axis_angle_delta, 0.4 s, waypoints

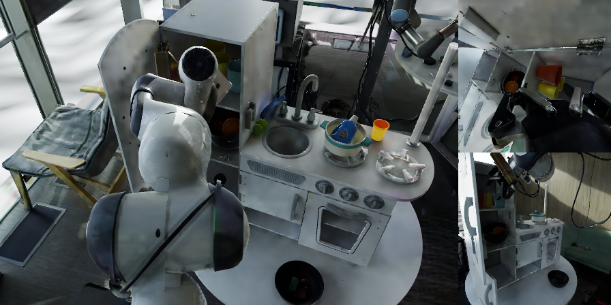R 642 253 240, 68 39 -62, 55 30 78, 88. Camera -215 -183 853, 68 26 -69, 36 -93 0

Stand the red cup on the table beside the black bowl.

position: 6.0 3.2 -2.6; rotation: 0.12 -0.99 0.01 1.9
